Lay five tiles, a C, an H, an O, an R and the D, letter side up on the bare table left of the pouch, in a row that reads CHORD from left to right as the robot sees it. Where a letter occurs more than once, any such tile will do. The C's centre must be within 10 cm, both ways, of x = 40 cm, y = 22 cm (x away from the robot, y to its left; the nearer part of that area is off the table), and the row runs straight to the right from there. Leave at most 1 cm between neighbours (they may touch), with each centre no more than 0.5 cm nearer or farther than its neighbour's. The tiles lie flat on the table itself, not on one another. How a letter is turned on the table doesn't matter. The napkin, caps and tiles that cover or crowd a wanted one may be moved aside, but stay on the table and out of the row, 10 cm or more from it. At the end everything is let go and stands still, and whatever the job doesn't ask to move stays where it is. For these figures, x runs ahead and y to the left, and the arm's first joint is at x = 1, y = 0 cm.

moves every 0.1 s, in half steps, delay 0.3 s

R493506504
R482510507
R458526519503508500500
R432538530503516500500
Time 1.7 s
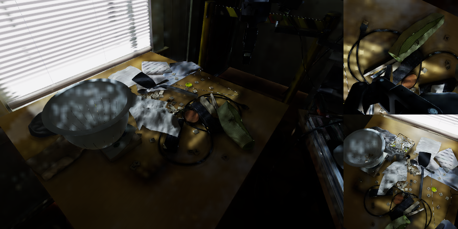C542 R559574391503598482467483407089e648462339

R402554542510542500460
R380566550513564497460
R374570552516580497460
R375570549517588496460
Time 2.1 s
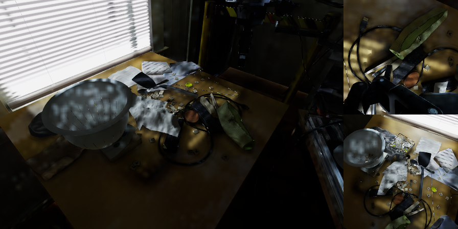C542 R556577393502599483463485408087e643462340

R382564548519592498460
R387560549519592498460
R394556551522592498460
R398554553523592497461
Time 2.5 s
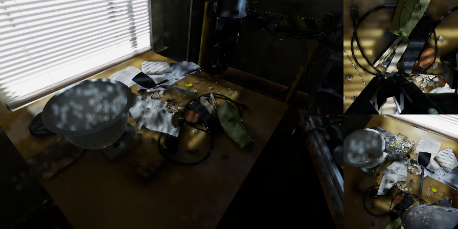C542 R540587399498600492431493428053e629464345

R397554554523594497471
R395556555523594497480
R392566561525594495489
R390574565525592495500
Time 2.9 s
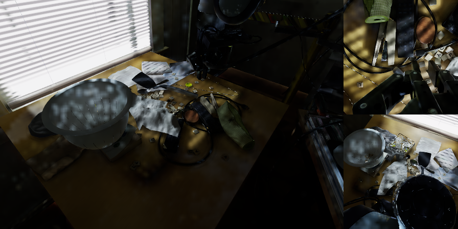C542 R525596405498600503404499473011e612470348

R394590564525584495500
R400604561522578495500
R423608551516554494500
R439606542511532494500
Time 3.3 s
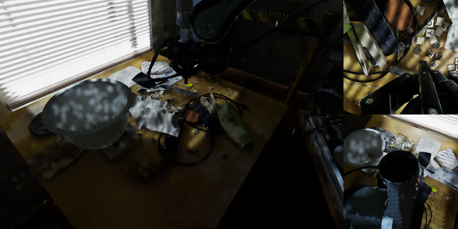C542 R513604410502599512401500515000e599478349

R459592529506516495500
R473574520503508497500
R479550515
R482532512
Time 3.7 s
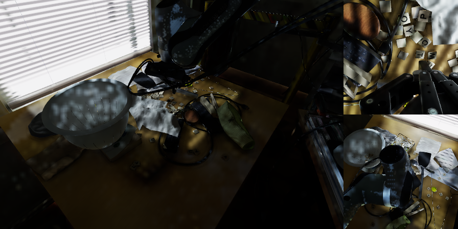C542 R503620415508598518408500539000e583492350

R482514510
R485504510498504504500
R486498509498504504500
R488498507
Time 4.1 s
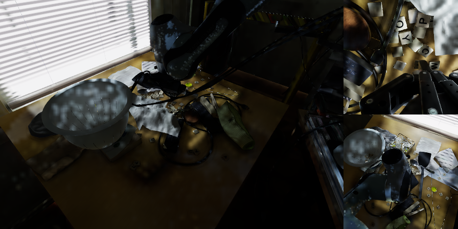C542 R502629416511598519409502541000e578499351

R488498507
R489500506
R491500505
R494502502
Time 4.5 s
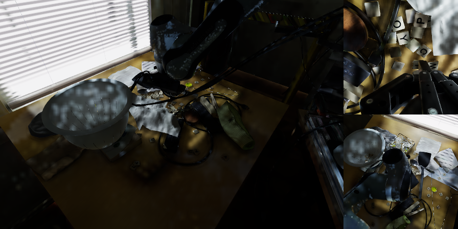C542 R501629417510598519409501541000e578499351

hold
hold
hold
hold
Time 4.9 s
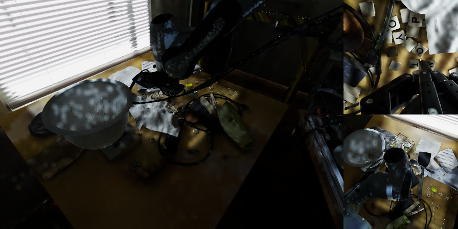C542 R500629417509598519409500542000e578500351

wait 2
R500508497
R500516497
R500522497
R499526498
R497522500
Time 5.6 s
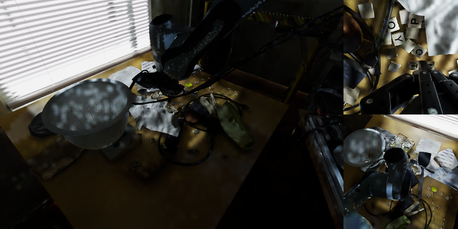C542 R500630417509598518409500542000e577500352

R494518499
R494510502
R493506504
R494502505
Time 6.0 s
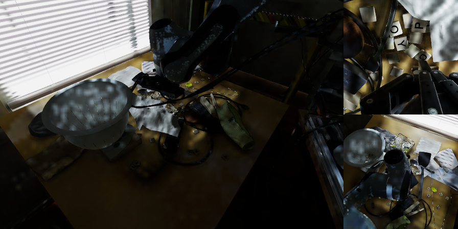C542 R501633416510598518409502542000e577502352

R495502504
R495502504
R497502503
R497502503
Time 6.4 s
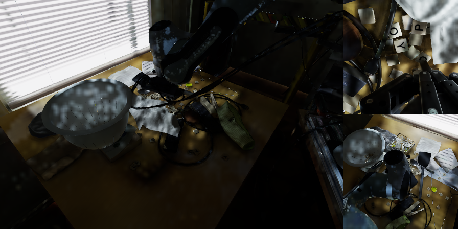C542 R500634416510598518409502542000e576503352

hold
hold
hold
hold
hold
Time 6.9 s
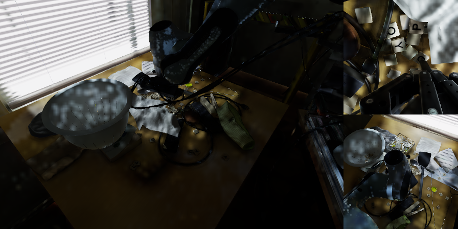C542 R500634417509598518409501542000e576503352

R502506499
R500510497
R502516499
R502520499
R500514500
R500508500
R498506501
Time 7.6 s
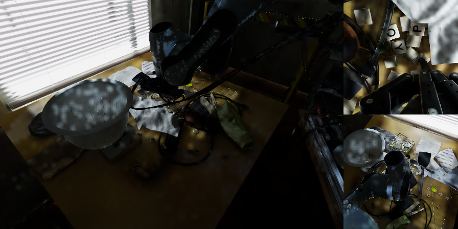C542 R500635416509598518409501542000e576503352

R500506500
R500506500
R500506500
R500506500
R500506500
R500506500
R500506500
R503508503
R504508505
R510508510
R514508514
R521508516
R528508516
R535508510
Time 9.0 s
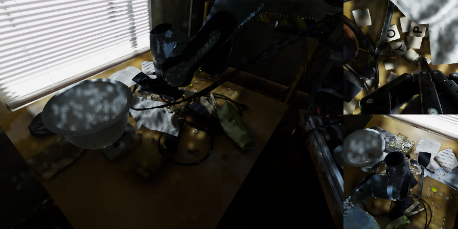C542 R500636417509598518409500542000e576504352

R539508507
R545508501
R551508499
R558508498
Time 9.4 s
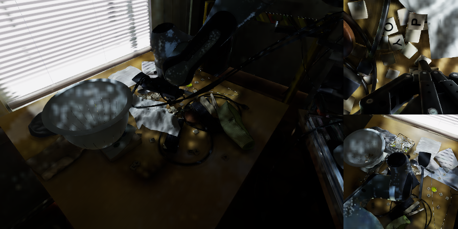C542 R500636419508598519410499543000e576504353

R564508496
R566508495498498494500
R566508492498498494500
R559508490498498494500
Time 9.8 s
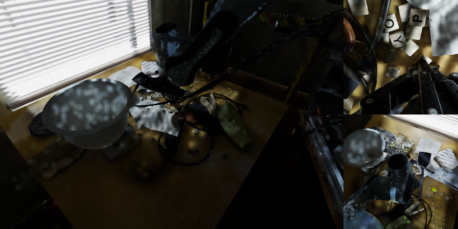C542 R501636420506598519410498543000e576503353

R554508490499498493500
R549508488498498491500
R547508487498498491500
R547508487498498491500
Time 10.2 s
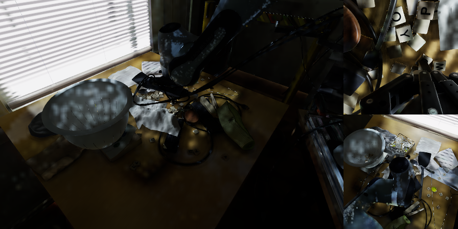C542 R504636420506598520410497543000e577502353

R547508487498498491500
R547508487498498491500
R545508489498498491500
R547508487498498491500
R548508486498498491500
R553508482498498491500
R556508480498498491500
R559508477498498491500
R559508477498498491500
R556508477498498491500
R552508478498498491500
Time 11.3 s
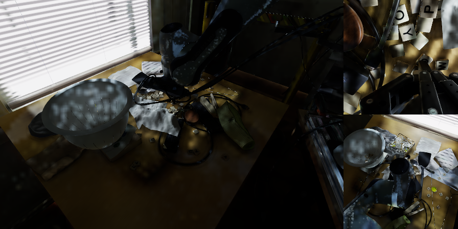C542 R505636420506598519410497543000e578501353

R547508479498498491500
R546508480498498491500
R546508480498498491500
R544508482498498491500
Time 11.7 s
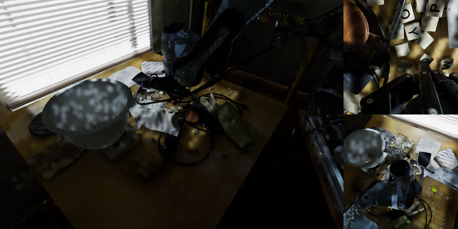C542 R506636420506598519410497543000e578500353

R544508482498498491500
R544508482498498491500
R522498489498498491500
R502488499498498491500
R502480499498498491500
R502474499499496493500
R502470499495510497528
R503468497492522499528
R501470494487546506524
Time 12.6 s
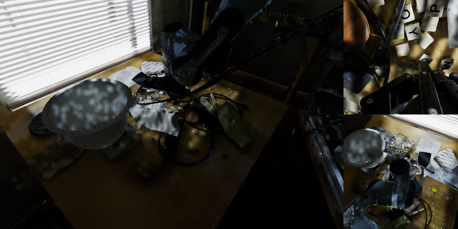C542 R506636420507598519410498543000e578500353

R496474493482564510515
R499484493479574512507
R499492493477576513500
R501498492480562511500
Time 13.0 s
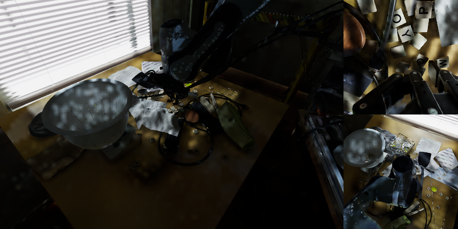C542 R505634419506599514416497555024e578500354

R501502492485548507500
R501502492491530502500
R500500490494516499500
R497496490496508498500
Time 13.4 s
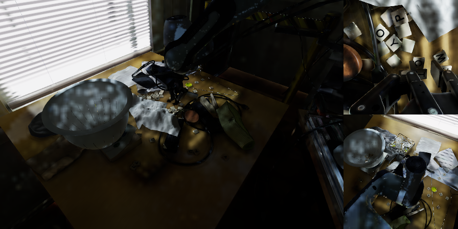C542 R505635419500600503440498580028e579500356

R498492491496506498500
R498488494
R501488494
R501488494
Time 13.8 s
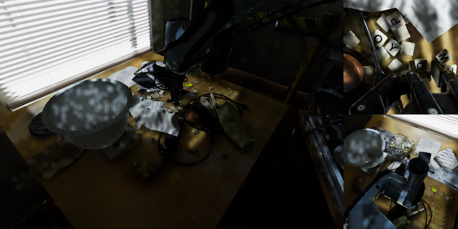C542 R505636419500600501447499585028e579501357

R501488494
R502490496
R503492497
R504494499
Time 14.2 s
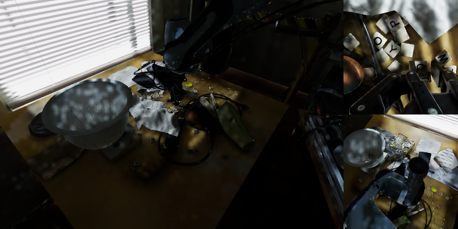C542 R504636419500600500448500586028e579501357

R506494498
R504494499
R503494497
R503496497
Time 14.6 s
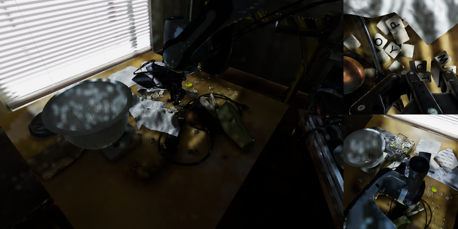C542 R504636418500600499449501586028e579501357

R504496499
R504498499
R506500498
R506500498
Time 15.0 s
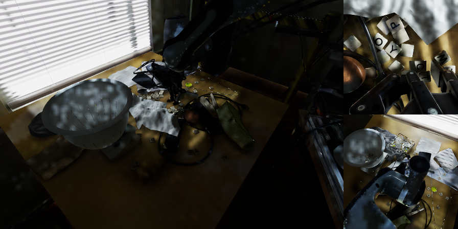C542 R504635418500600499449501586028e579501357

R506500498
hold
hold
hold
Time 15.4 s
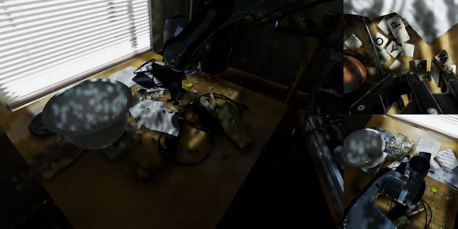C542 R504635418500600499449501586028e579501357

hold
hold
hold
R496508501503494500500
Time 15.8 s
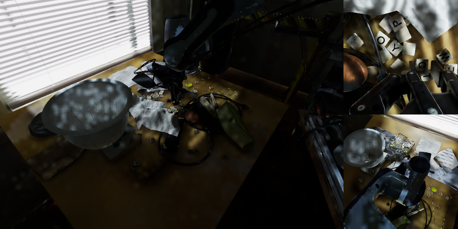C542 R505635418500600499449501586028e579501357

R494512499503490500500
R493514501503490500500
R494516502501488502500
R495518504501486502500
R495516507501488502500
R495516509501492502500
R493514511503494503500
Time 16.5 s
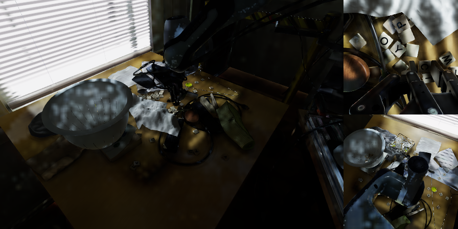C542 R505635417501600499446501584028e579500357

R493514511
R493514511
R495514509
R495512509
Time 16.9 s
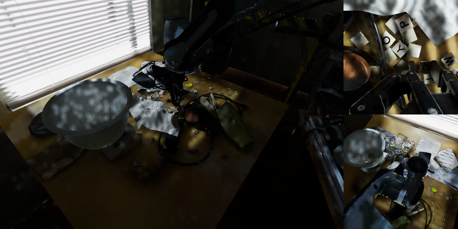C542 R505635416501600499444502583028e579501357

R496512508
R497508505
R495504504
R494500502
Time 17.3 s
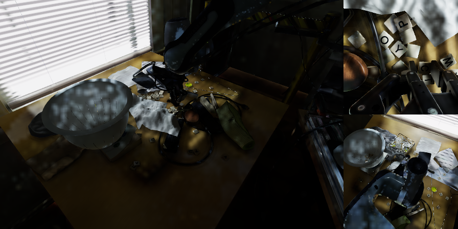C542 R505636417500600500443500582028e579501357

R494498502
R494498502
hold
hold
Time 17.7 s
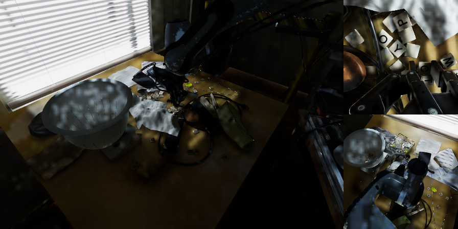C542 R505637418500600500442500582028e579501358

hold
hold
hold
hold
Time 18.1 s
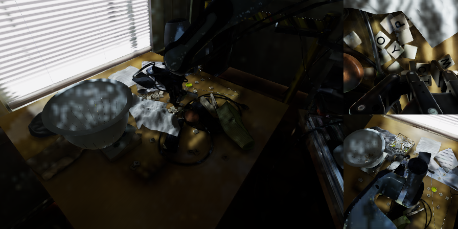C542 R504637418500600500442499582028e579502358

R503500497499502498472
R503500497499502498472
R503500497499502498475
R502500499499502498482
R502500499499502498482
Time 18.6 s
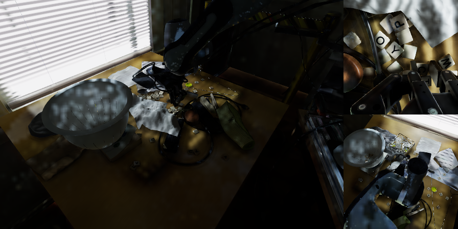C542 R504637418500600500442500582021e579502358

R502500499500502500482
hold
hold
hold
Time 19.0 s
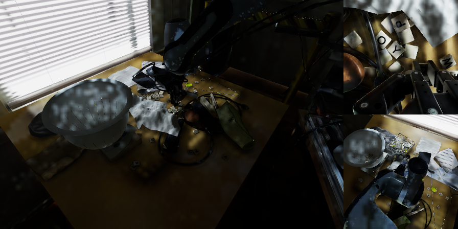C542 R504637418500600500442500582018e579502358

hold
R500488500
R500476500
R500444500
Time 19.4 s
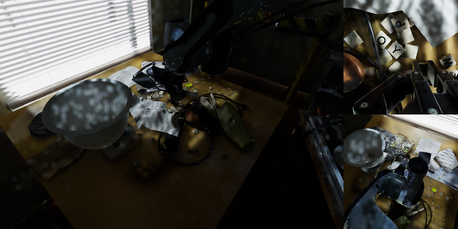C542 R504637418500600500443500582018e579502358

R500412497
R507376476499496498490
R510352455499494498490
R520362414500488497490
R530382379500484497490
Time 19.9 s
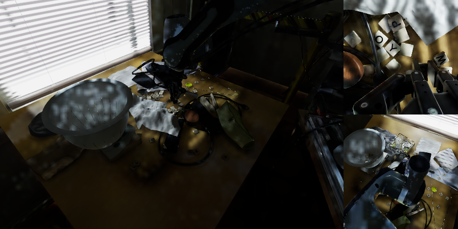C542 R503632419499600500443500582018e580499357

R542422341500478497490
R550454319499474498490
R555476306499470498490
R554486308501466502490
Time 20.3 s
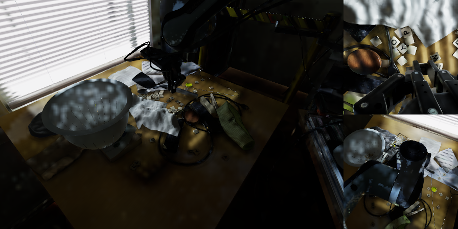C542 R501614409499600500438500579018e586489351

R551488310503464503490
R549488312501462504490
R546486314501462504490
R546486317501462504490
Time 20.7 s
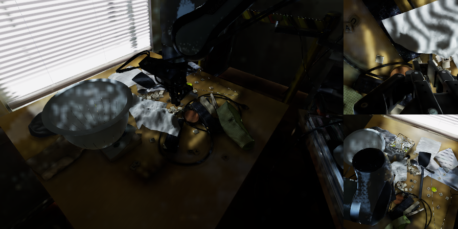C542 R505611381502600499427502569018e594480341

R543486319501462504490
R541486321501462504490
R541488324501464504490
R540488325501466504490
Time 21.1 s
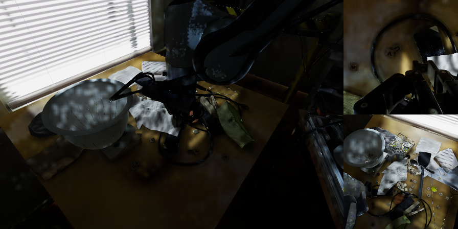C542 R509611349502600499414502551018e600474333

R538494329499470506490
R535500331499472506490
R531526352501478504490
R526550372501484504490
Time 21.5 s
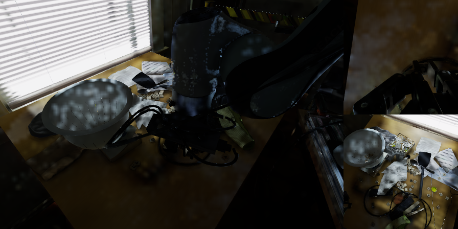C542 R512610324503600500407503537018e604472327

R518580412501490504490
R511602441503494503490
R506604472
R500596487
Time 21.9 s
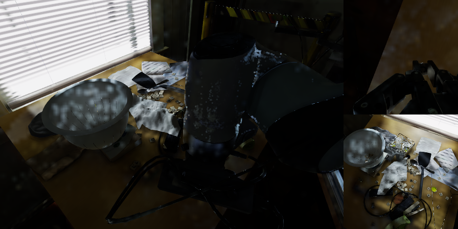C542 R516613300502600499404502527018e604473321

R495574494
R491556495
R491540492
R491530492
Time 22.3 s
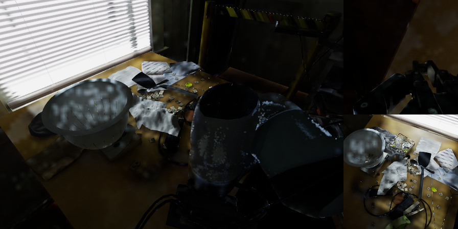C542 R519628295502600500403502526017e597479316

R492522491
R494518489
R495514491
R495512491
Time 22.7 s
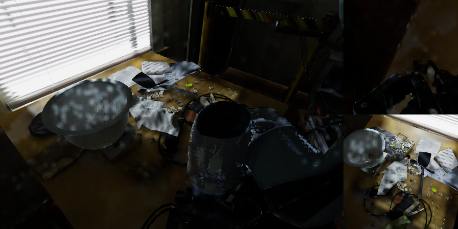C542 R518634296502600501403502526017e592483315

R495508491
R496506493
R496504493
R498502491
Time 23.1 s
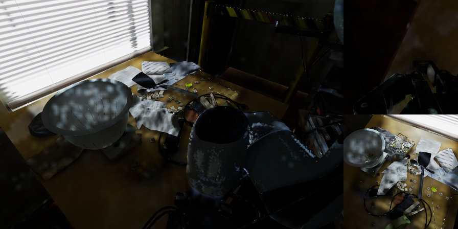C542 R518636296502600501403502525017e591484314

R499502493
R501502494
hold
hold
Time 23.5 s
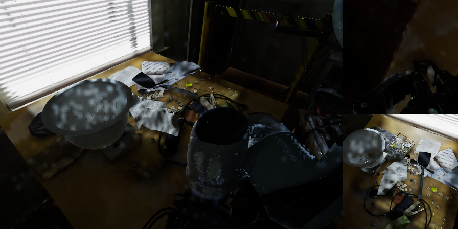C542 R517636295501600501403501526018e591484314

hold
hold
hold
hold
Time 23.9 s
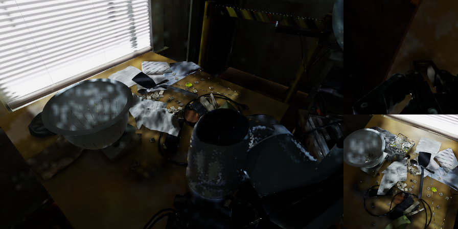C542 R517637294501600500403501526018e591484314

hold
hold
hold
hold
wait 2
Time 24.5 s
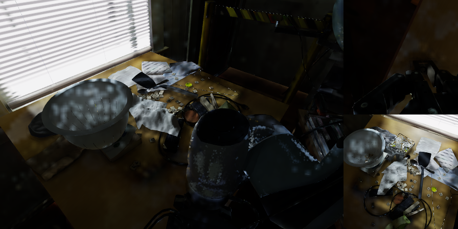C542 R517637294501600500403501525018e591484314

R501498502500502500514
R501498502500502500512
R501498502500500500512
hold
R501498502
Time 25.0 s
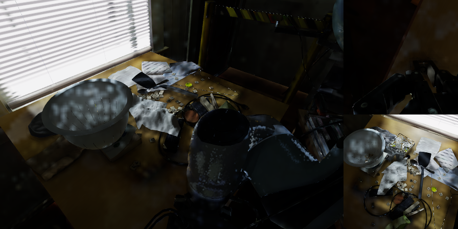C542 R518637294501600500403501526021e591484314

R500500503
R498488501
R500476500
R500442503
R501412504
R502378524502490499500
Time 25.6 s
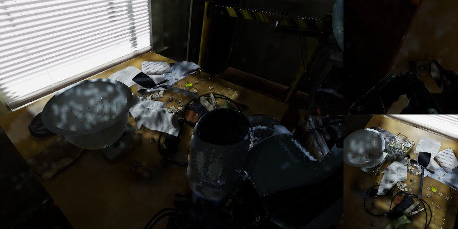C542 R517637294501600500403501526029e591484314

R502356543502482499500
R495368585503472497500
R488388621503464497500
R481428659505456496500
